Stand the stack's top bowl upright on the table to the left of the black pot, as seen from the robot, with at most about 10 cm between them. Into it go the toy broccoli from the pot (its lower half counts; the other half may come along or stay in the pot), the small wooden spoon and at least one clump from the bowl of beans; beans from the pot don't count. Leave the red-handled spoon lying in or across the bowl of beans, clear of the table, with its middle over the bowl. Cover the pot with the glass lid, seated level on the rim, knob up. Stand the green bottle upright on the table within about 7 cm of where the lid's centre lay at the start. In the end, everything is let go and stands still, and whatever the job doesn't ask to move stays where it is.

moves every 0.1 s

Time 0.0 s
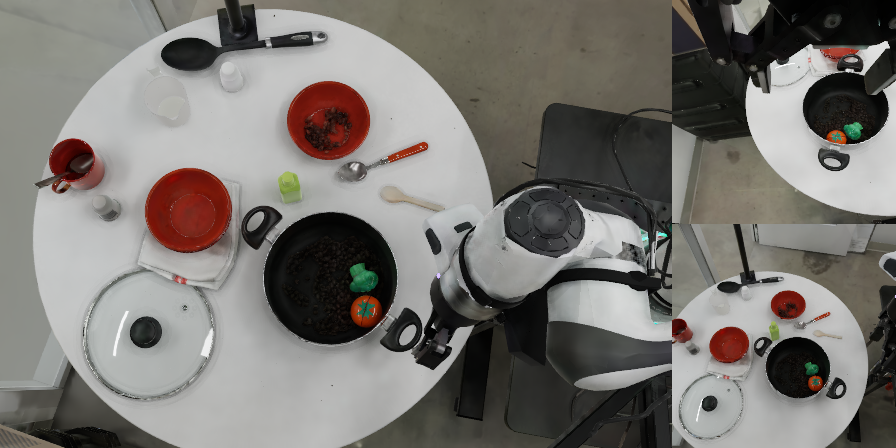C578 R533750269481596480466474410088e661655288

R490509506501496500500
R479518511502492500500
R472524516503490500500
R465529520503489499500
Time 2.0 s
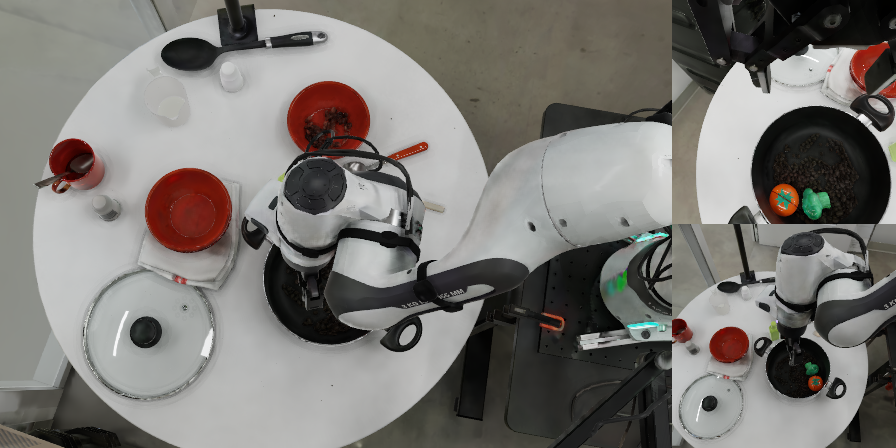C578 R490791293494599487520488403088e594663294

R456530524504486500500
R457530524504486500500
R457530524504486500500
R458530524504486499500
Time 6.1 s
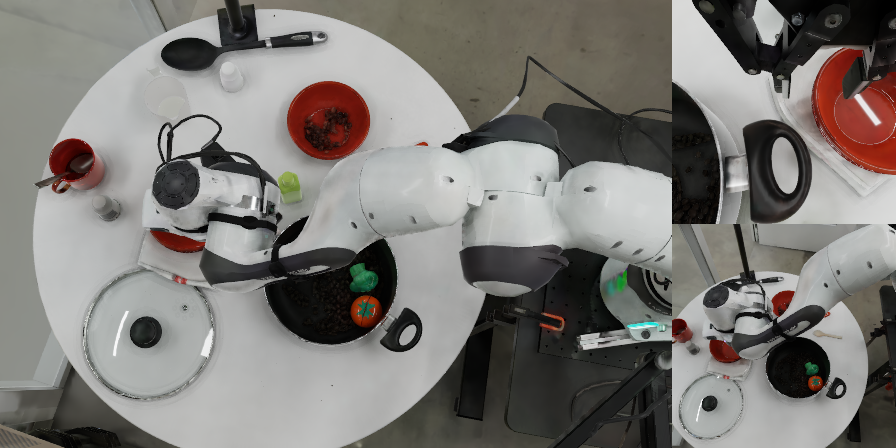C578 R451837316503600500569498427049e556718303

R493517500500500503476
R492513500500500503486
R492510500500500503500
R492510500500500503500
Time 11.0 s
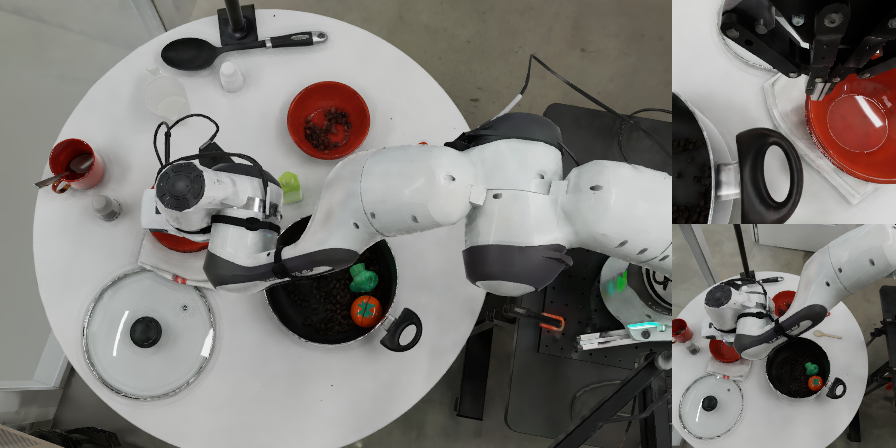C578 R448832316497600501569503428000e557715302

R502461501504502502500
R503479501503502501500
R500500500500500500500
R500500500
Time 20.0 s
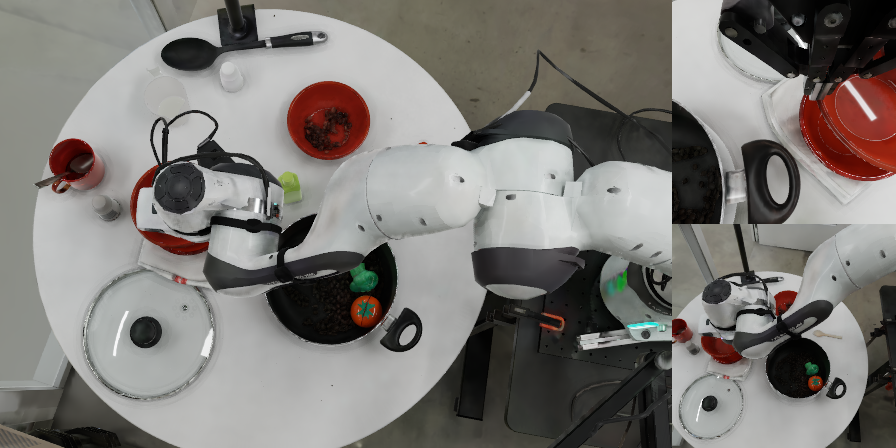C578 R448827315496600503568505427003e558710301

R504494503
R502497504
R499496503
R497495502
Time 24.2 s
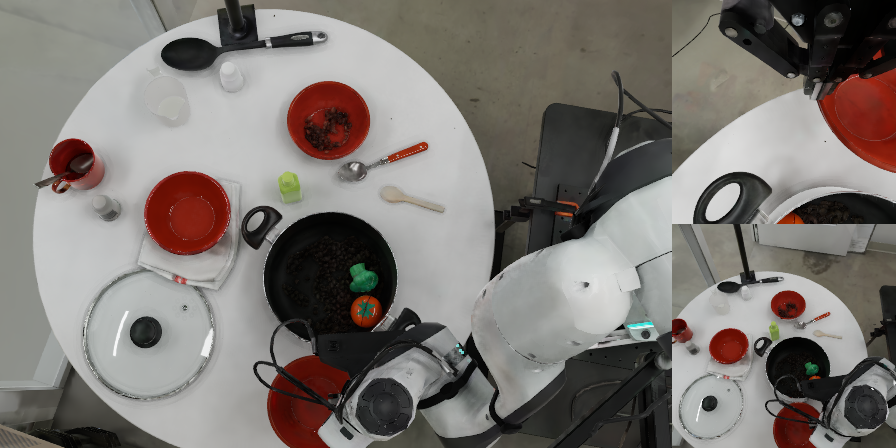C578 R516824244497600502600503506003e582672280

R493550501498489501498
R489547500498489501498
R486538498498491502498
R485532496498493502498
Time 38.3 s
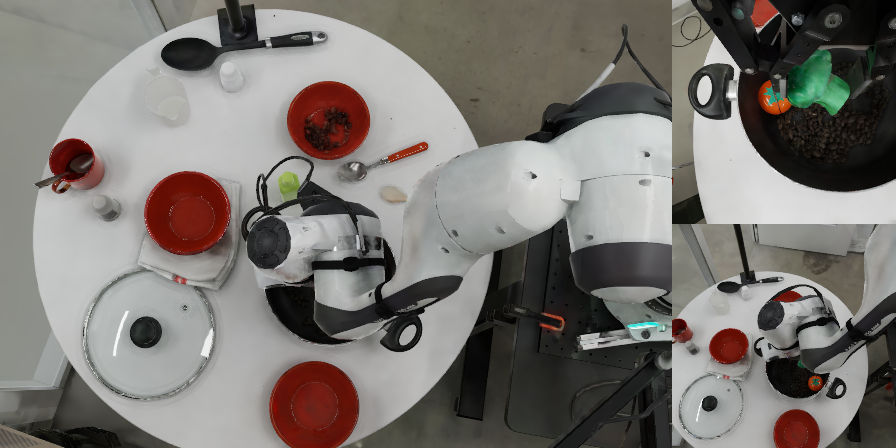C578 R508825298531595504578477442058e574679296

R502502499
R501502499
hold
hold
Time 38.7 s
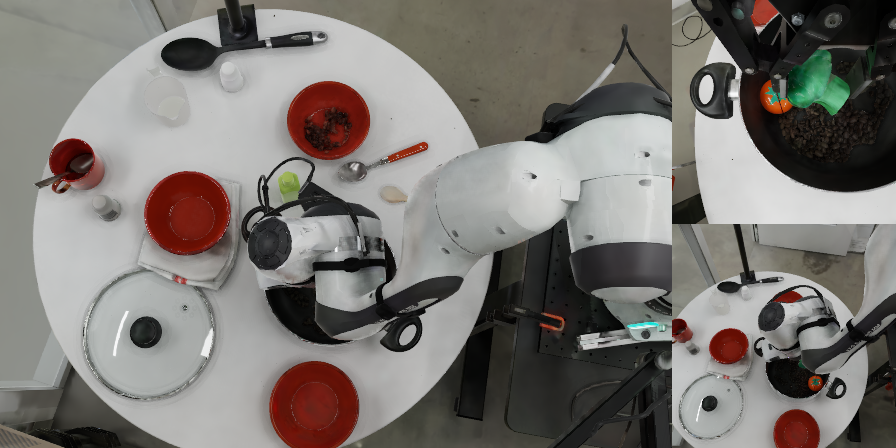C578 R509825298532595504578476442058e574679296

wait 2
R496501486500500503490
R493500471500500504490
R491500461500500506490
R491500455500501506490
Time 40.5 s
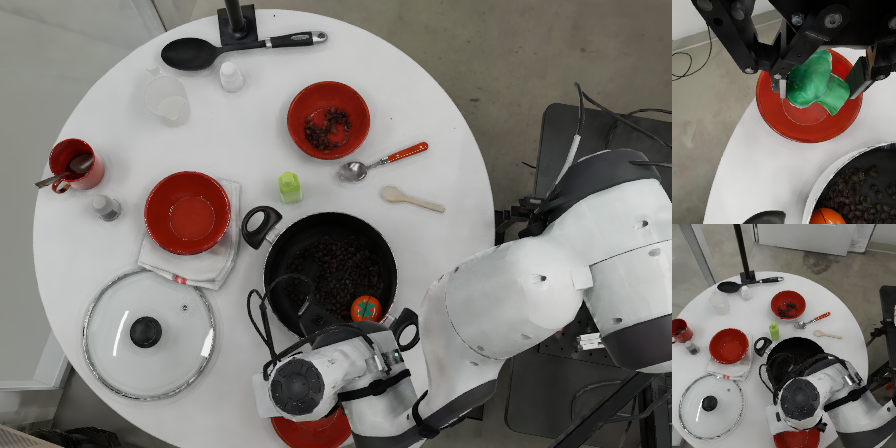C578 R501825247510599500581491443058e574680279

R489540480501502508490
R489549490501502508490
R490554498502502507490
R490551501502501506490
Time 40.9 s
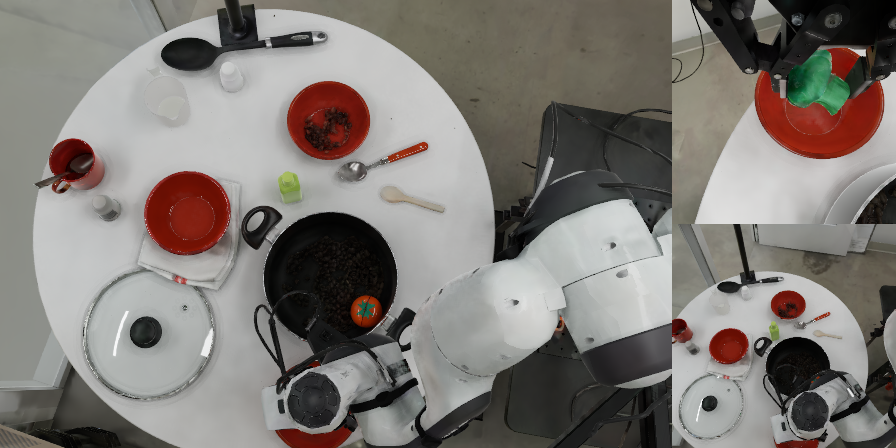C578 R501837243505600498581495442058e570686276

R489545501502501505490
R488537500502501504490
R487528500503501504490
R488523500503500504490
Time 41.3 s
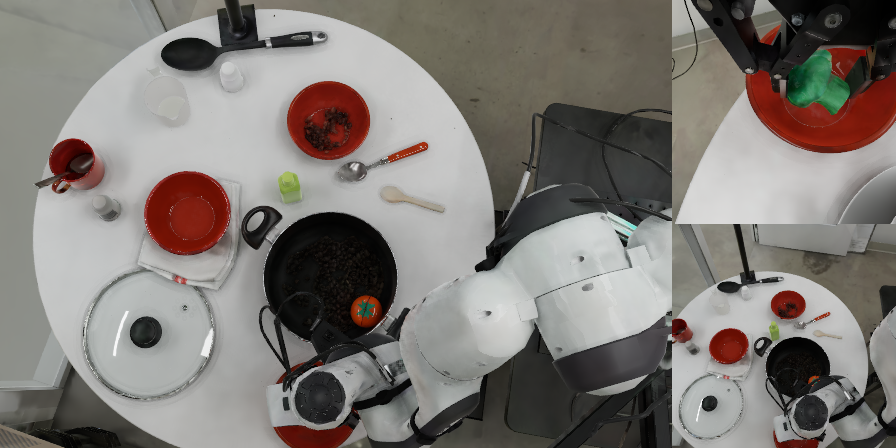C578 R501846243503600498581496441058e566693274

R489520500503500503490
R490519500502500503490
R490518500502500503490
R490518501502500503490
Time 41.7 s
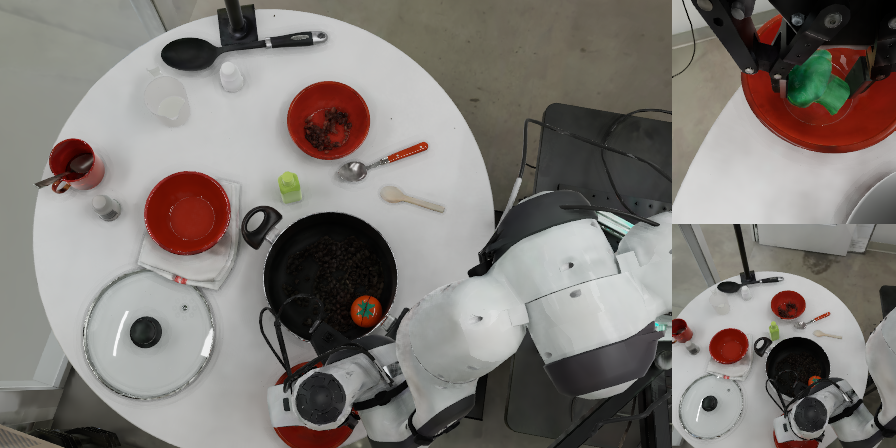C578 R500850243502600498581497441058e565696274

R490517501502500502490
R490517501503500502490
R490515500503500502490
R491512501503500503490
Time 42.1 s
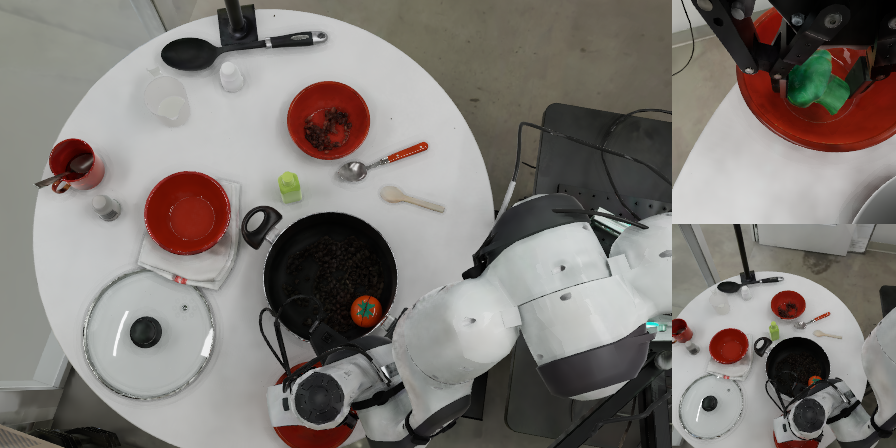C578 R500853243503600498581497441058e564698273

R491510501502500503490
R492508501502500503514
R492507501502500502513
R492506501502500502513
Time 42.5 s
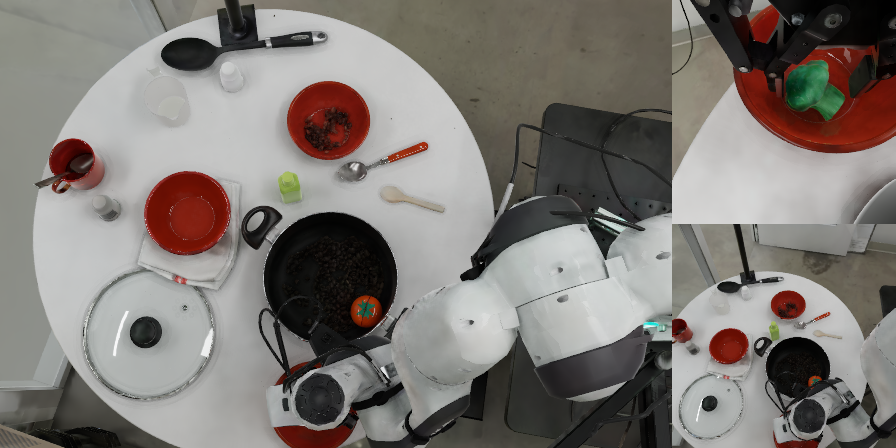C578 R499854243502600498581498441068e563699273

R493506501502500502506
R496505500
R498503499
hold
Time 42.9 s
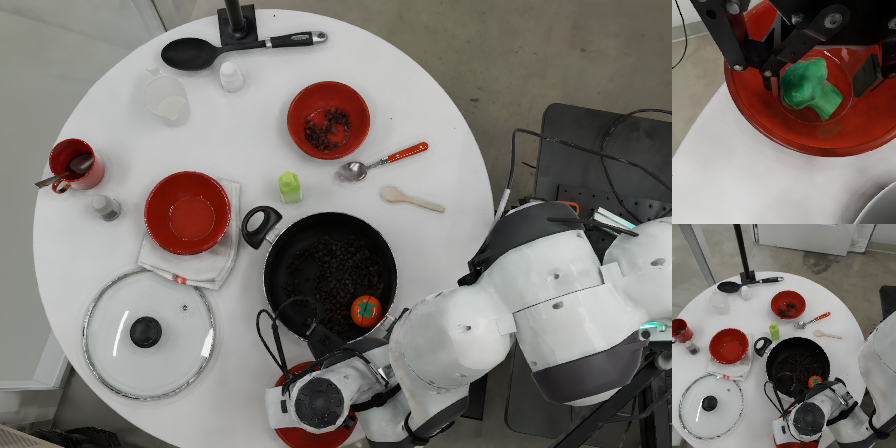C578 R498855243500600500581500441071e563700272

hold
hold
hold
hold
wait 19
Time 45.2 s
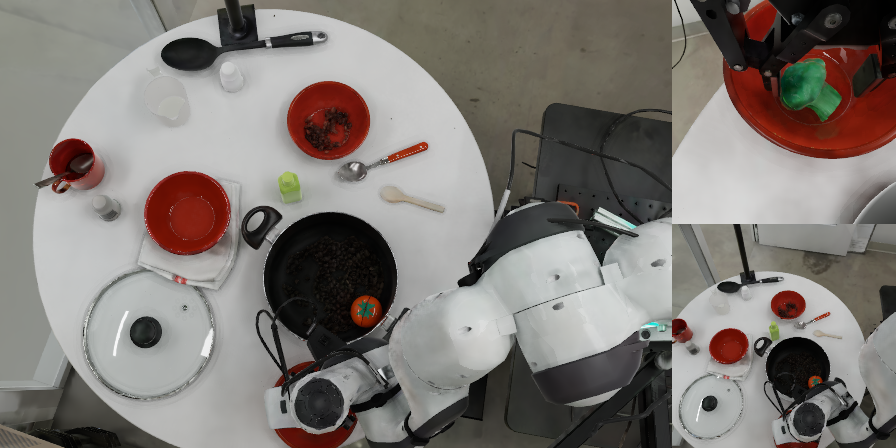C578 R498855243500600500581500441071e563700272

hold
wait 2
R500485500
R500470500
R496455501498505504500
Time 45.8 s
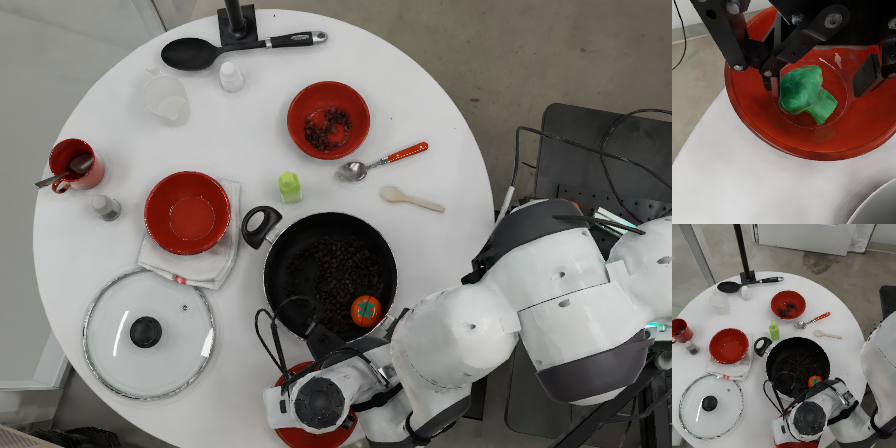C578 R497851243499600500580501441071e564697272

R494445503496511507500
R484456509495514508500
R474471513493515509500
R466486516493515509500
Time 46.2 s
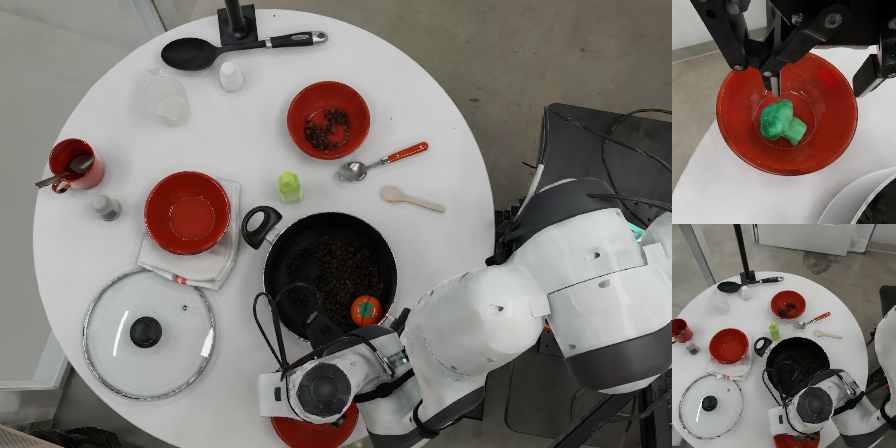C578 R491838246490599496573505432071e568689276

R460496517493515510500
R456500515493515510500
R452503513493515510500
R448505512493515510500
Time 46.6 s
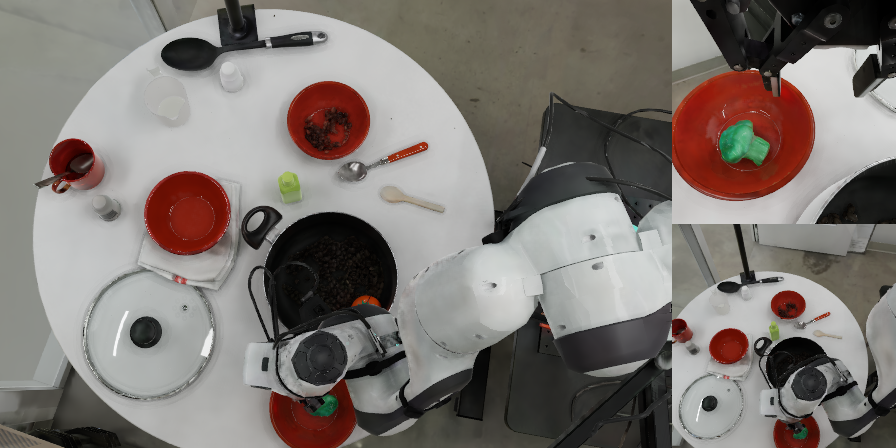C578 R480834252480598493563507422071e567690280

R445506512493515510500
R444507512493515510500
R443507513493515510500
R443508513494515510500
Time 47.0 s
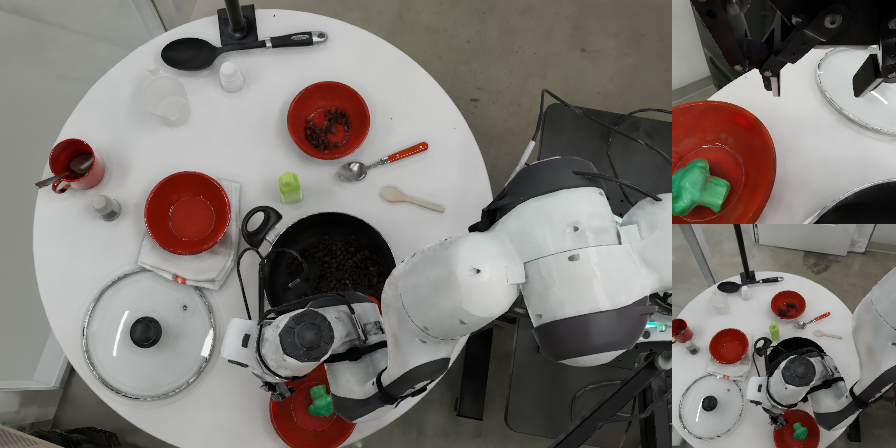C578 R467833258470595490551508414071e564694282

R443508513494514510500
R443508513494514511500
R442507514494514511500
R443508515494514511500
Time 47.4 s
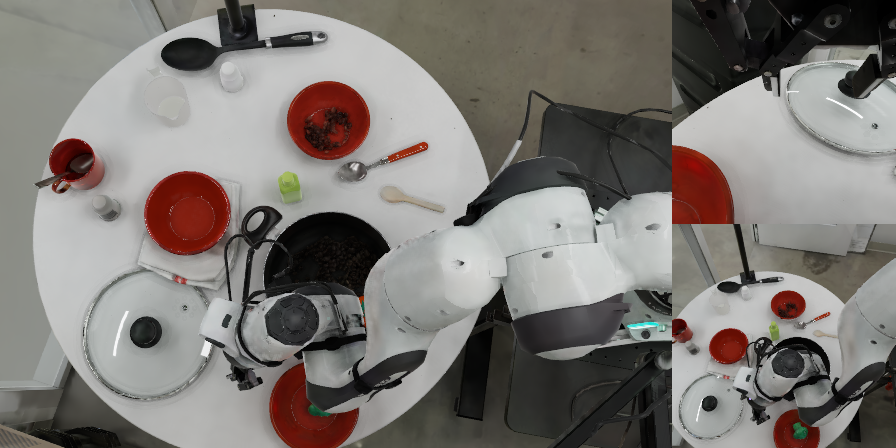C578 R453832263460591490538507408071e561701284

R442508516494515511500
R442508516494515511500
R442507516494514512500
R445508514495513511500
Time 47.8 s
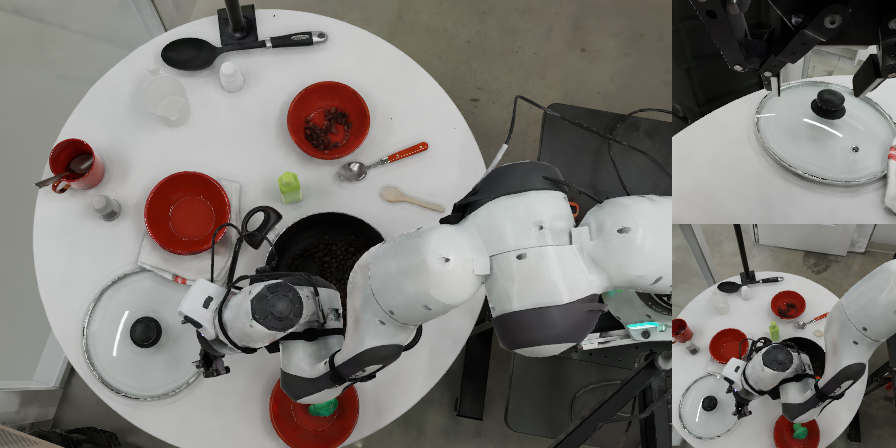C578 R439831268450586491525504403071e558708285

R451508512495512510500
R457509509496510509500
R463508506497509508500
R468508505497507507500
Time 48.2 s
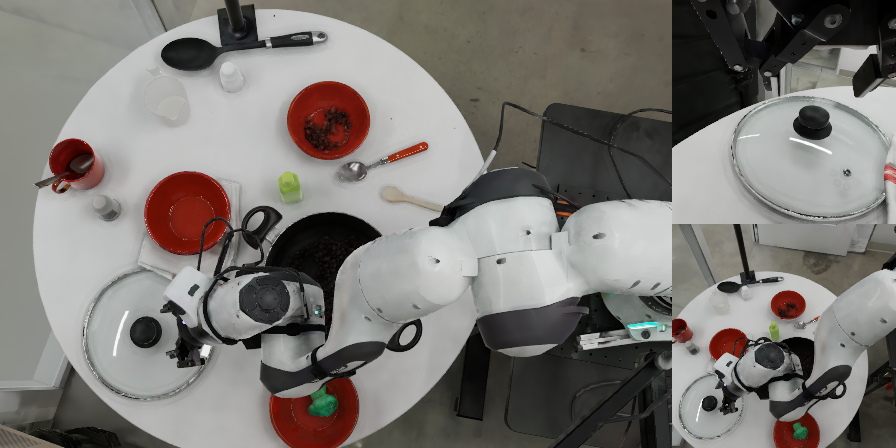C578 R430831273444582493515502401071e556716285

R473508503498506506500
R478508501499505505500
R480508500499504505500
R482507499499504505500
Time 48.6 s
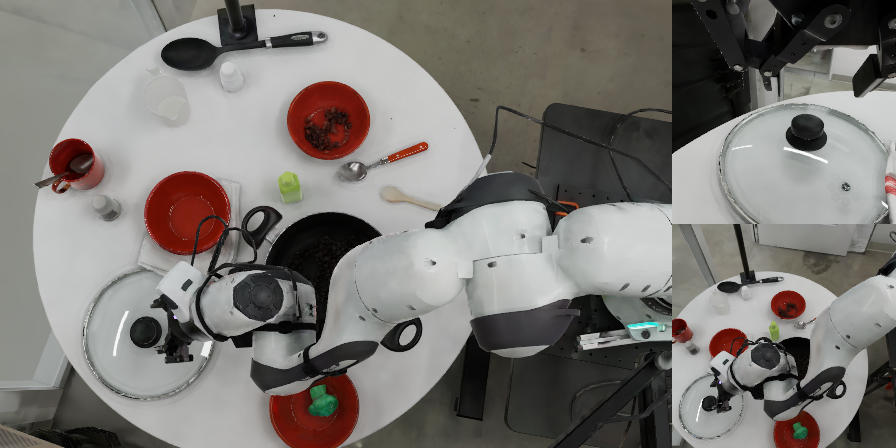C578 R425831274441581494511500401071e555720285

R482507499499504504500
R483507500499504504500
R484507499500503504500
R487508498500502503500
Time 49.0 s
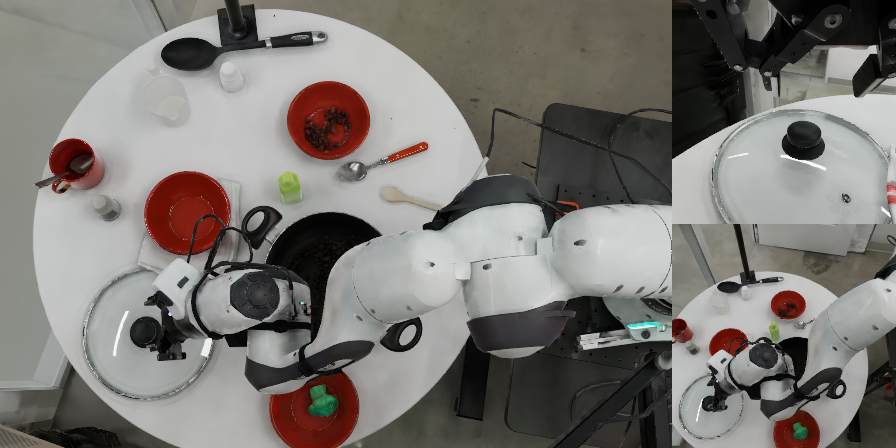C578 R422830275439579494509499400071e555722285

R490508496500502503500
R492508496
R493508496
R494507496
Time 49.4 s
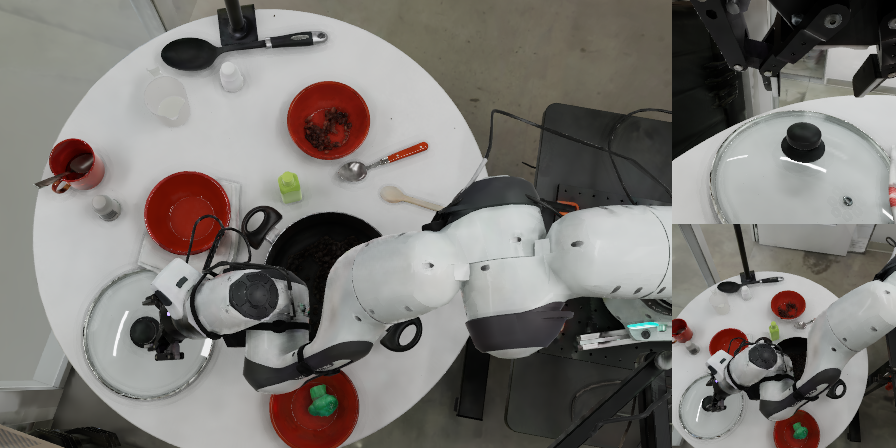C578 R422831275439579494508499400071e554724285

R494507496
R495506496
R496504497
R497502499
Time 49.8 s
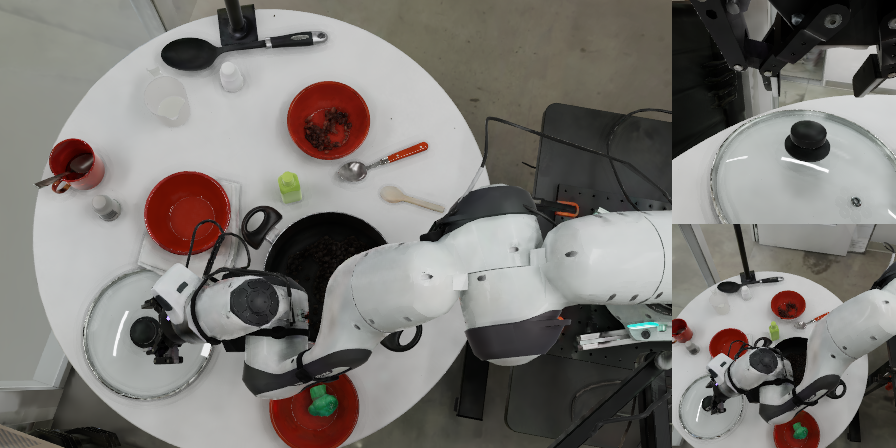C578 R421832274437578495507500400071e554726283

R498500501
R499499502
R500499502
hold
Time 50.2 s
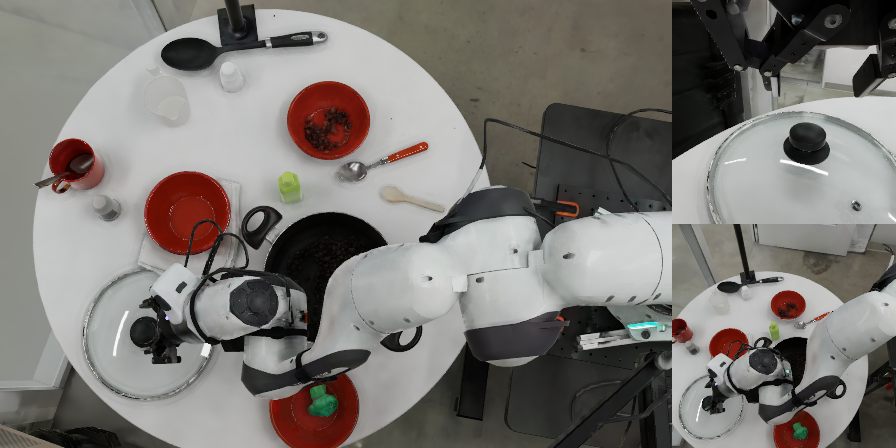C578 R420832274437577495507500400071e554727283

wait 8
R502500499
R502500499
R502500499
R502500499
hold
hold
hold
hold
hold
hold
R502513500500499499495
R504528499500499499495
R504538499
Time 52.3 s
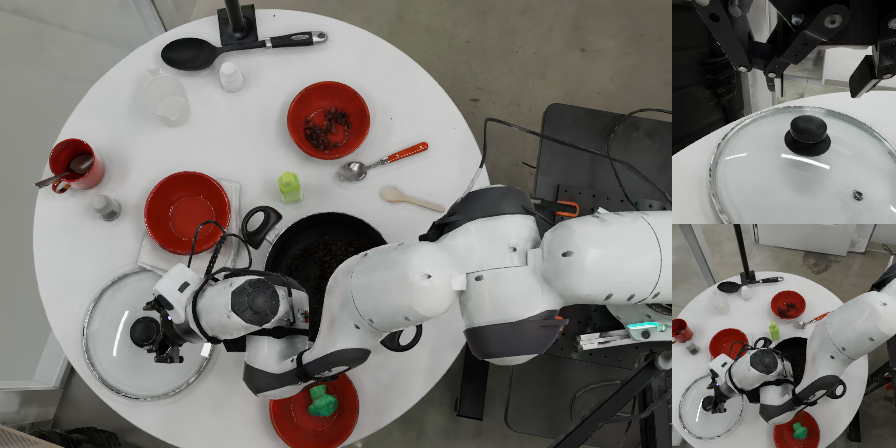C578 R422836274438578495507499400066e554729283

R494543499
R481542498
R473534498501499503500
R471527499501499503500
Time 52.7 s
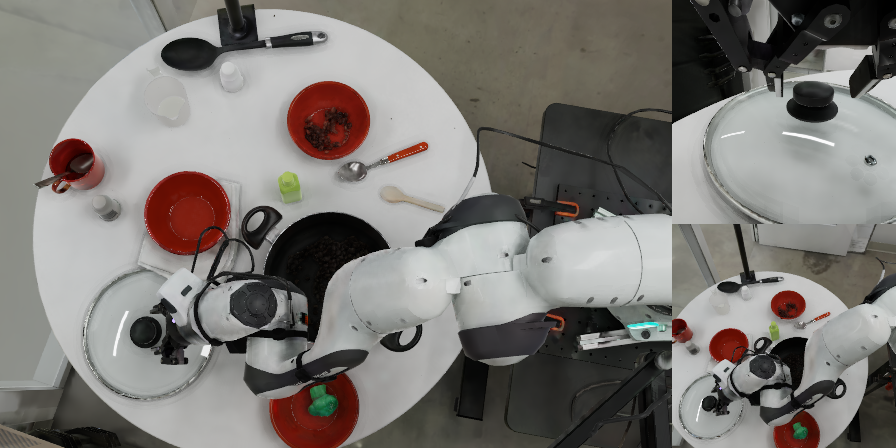C578 R421846274440580494507498400066e554739283

R476518499502499504500
R482510499502499504500
R487506499502499504500
R490504498502499503500
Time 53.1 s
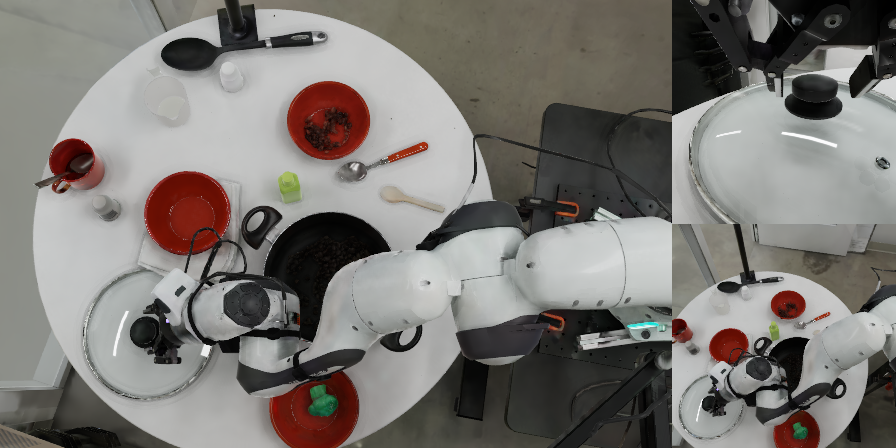C578 R417849274439579494507498400066e556749284

R492503498
R494503499
R494500498
R492496497
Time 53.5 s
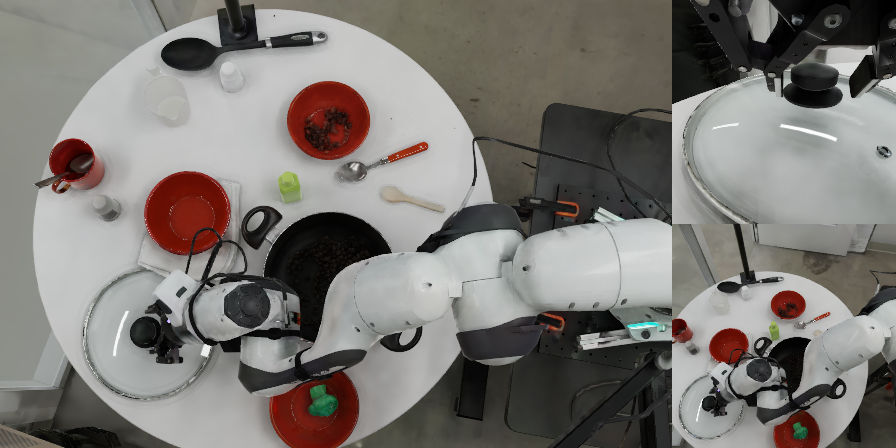C578 R418852274439579495508500400066e556752284

R492491497500500503460
R493491498500500502460
R496493500500500501460
R498497501500501500460
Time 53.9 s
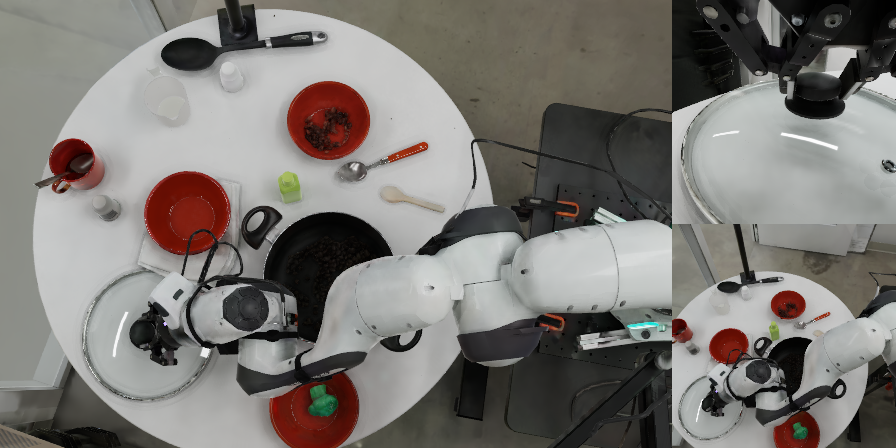C578 R416850273438578495508500400045e557754283

R500498501500501500460
R500498501500500500460
R500498501500500500460
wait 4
R501496493
R502494486
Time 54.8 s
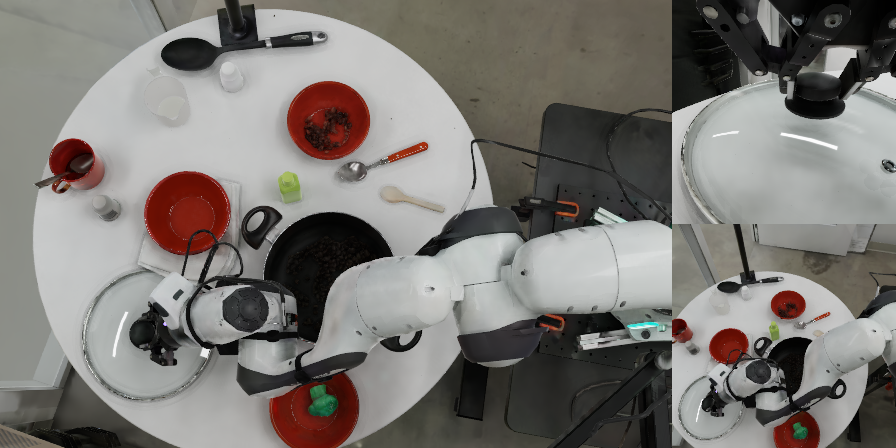C578 R416850273438578495508500400045e557753283

R506473484
R510452484
R513432491
R516420499
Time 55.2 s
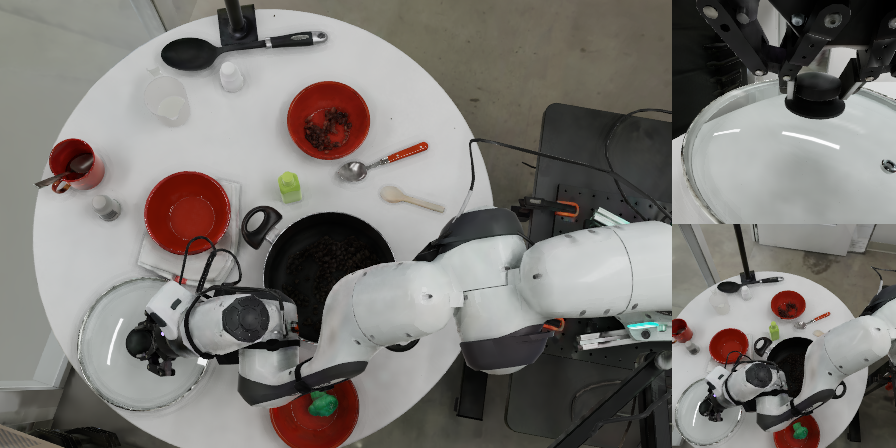C578 R416841269437577495509500400045e555743281

R517437503
R518459503
R518480501
R515492499
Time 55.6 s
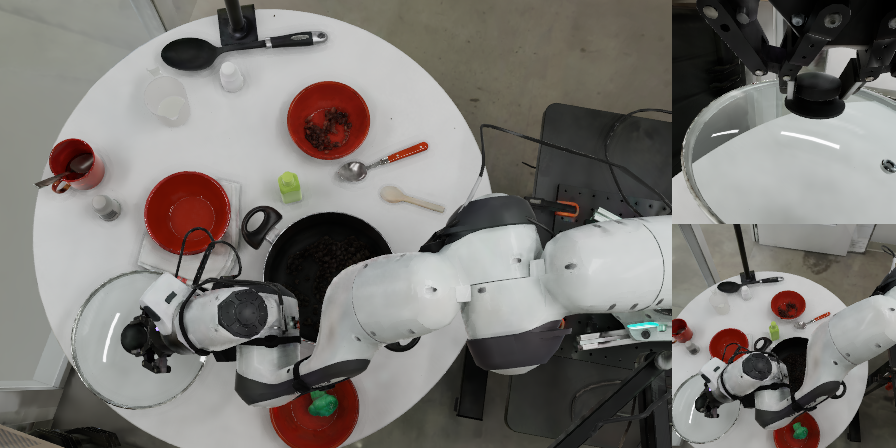C578 R418830270438579495508500400045e555727280

R511495498
R506492497
R504491496
R503492497
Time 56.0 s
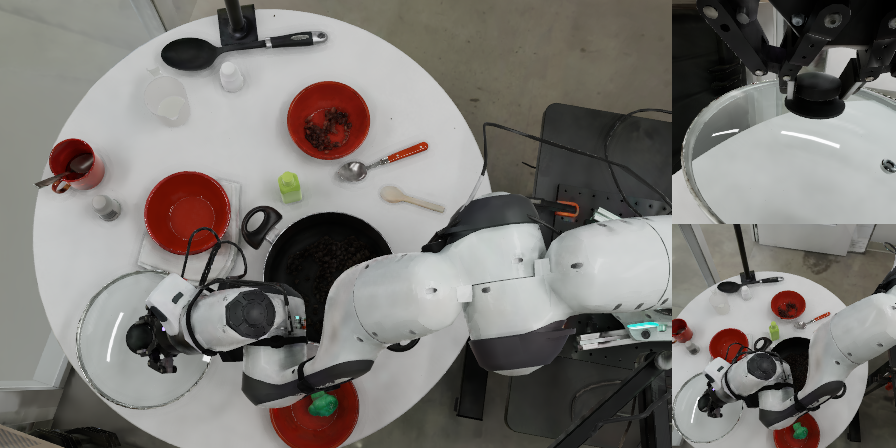C578 R420829270438578496508500400045e555725280

R502495498
hold
hold
R499503500
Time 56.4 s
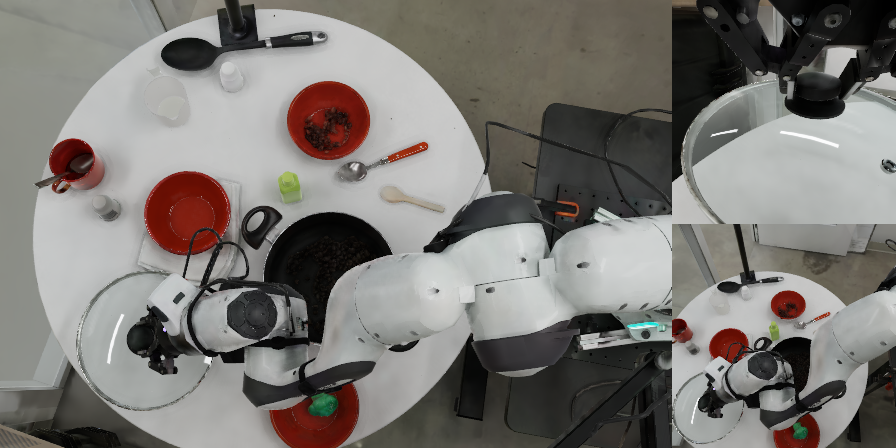C578 R421828270438578495507500400045e555722280

R498503500
R498502500
R497501499
R497501499
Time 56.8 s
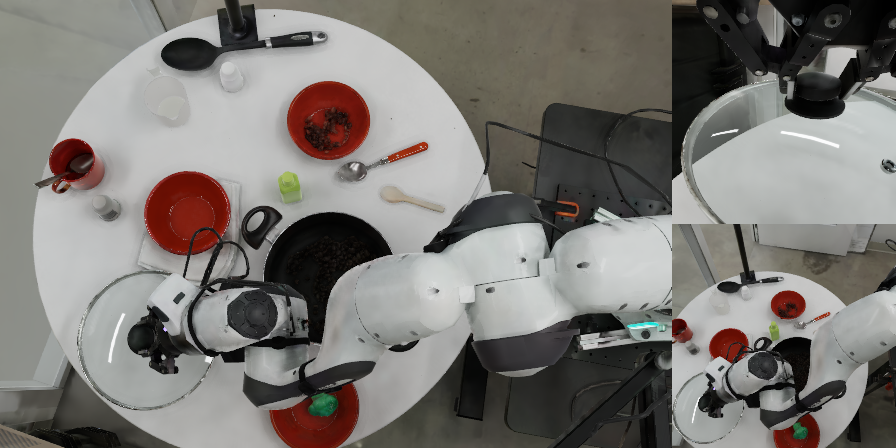C578 R421828270438578495508500400045e555722280

R510496504
R524490509
R534487512
R544482515
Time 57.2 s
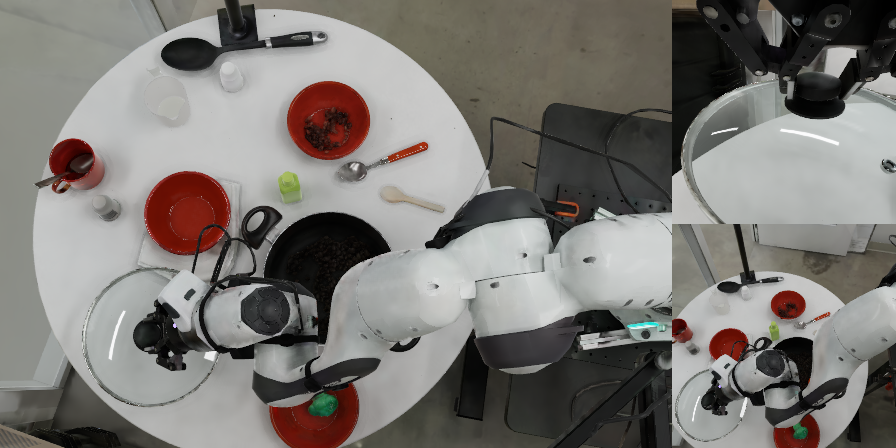C578 R425827272436577496507500400045e556718281

R550478516
R553476516
R556477515499499497490
R558479515500498497490
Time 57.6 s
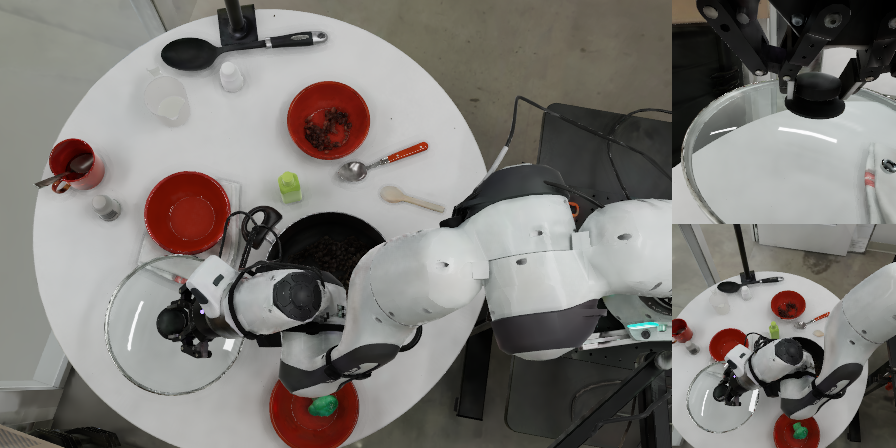C578 R436822277436576496507500400045e559706285

R559480515500497497490
R559484515500493497490
R559487515500490498490
R558488515499488498490
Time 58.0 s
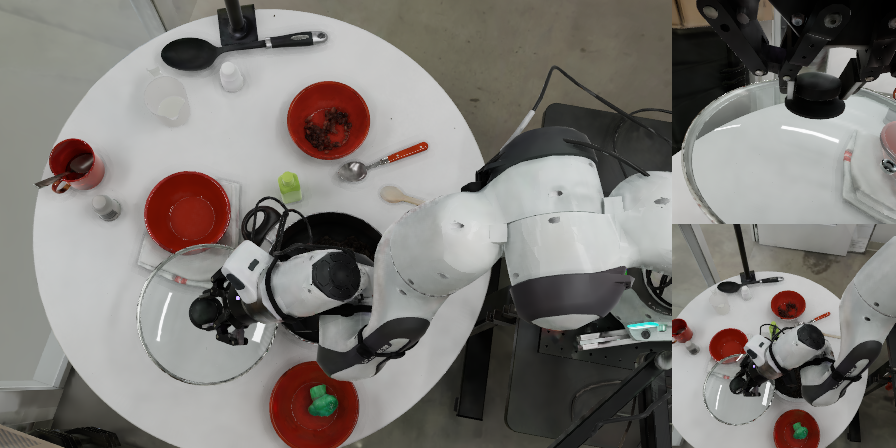C578 R451819281437577492512500401045e563696293

R557490517499487498490
R556491516500486499490
R554491514500486499490
R554492512499487499490
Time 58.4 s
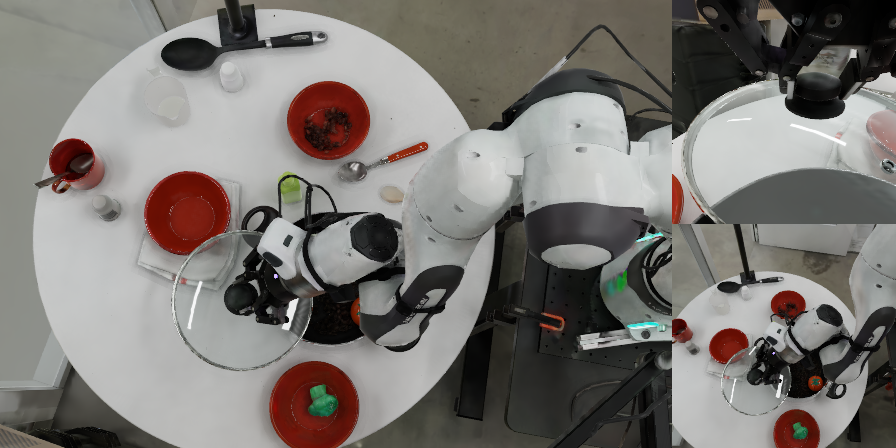C578 R465819287439578484525501403045e568691308

R554492511499487499490
R553491511499487499490
R552491512499487500490
R552491513499487500490
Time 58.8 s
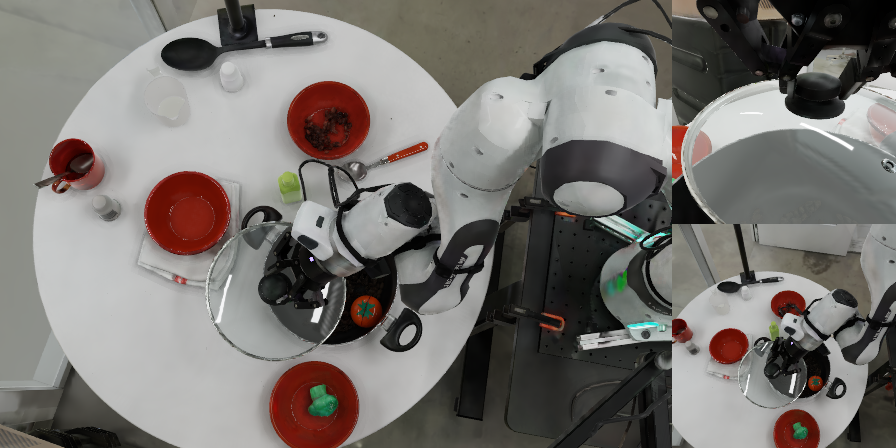C578 R480819291442578476538500408045e574688320

R551491513499487500490
R549491512499487500490
R544491510500489500490
R538492509500490499490
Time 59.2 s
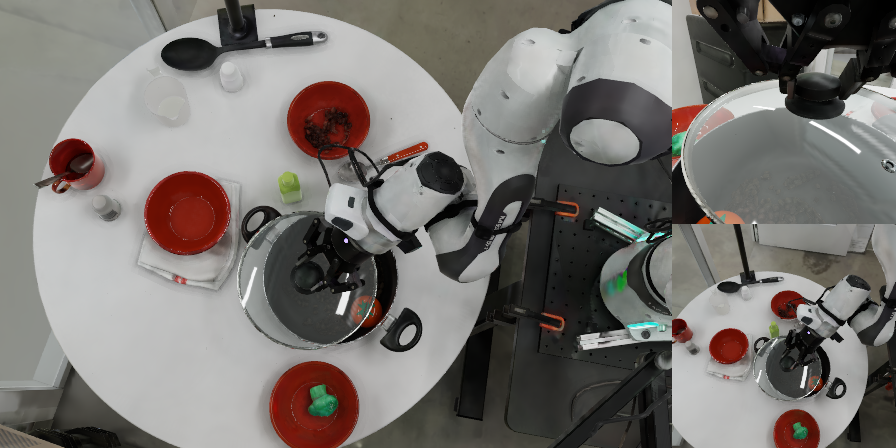C578 R493819295445577469549500413045e582687332

R532493506500492499490e530494528
R526494504500493499490e528495525
R518495502500495499490
R513500499500496498490
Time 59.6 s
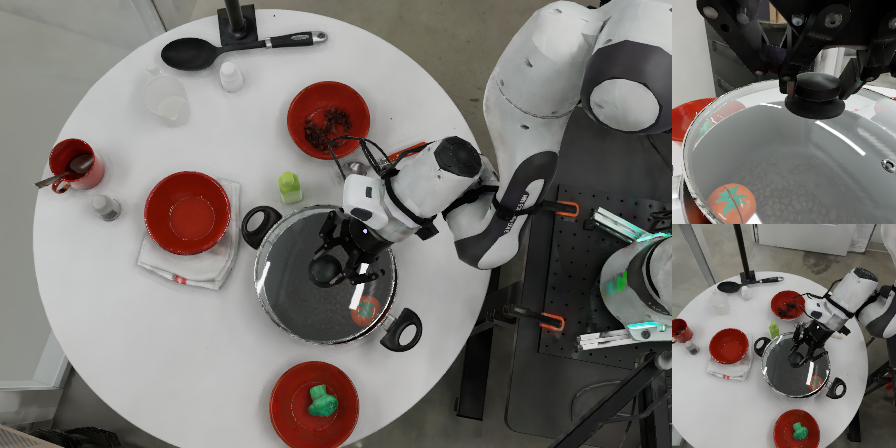C578 R500818298446577466554501416045e588686339

R509504498500497498490
R507507497
R506508497
R505509498
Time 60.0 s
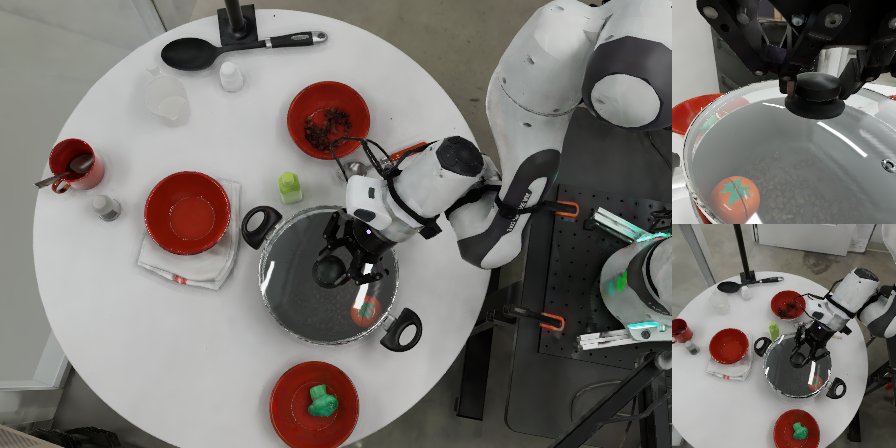C578 R502819297447578465556501417045e589687340

R504510499e500509508
R503511500e499510508
R502509500
R501505498
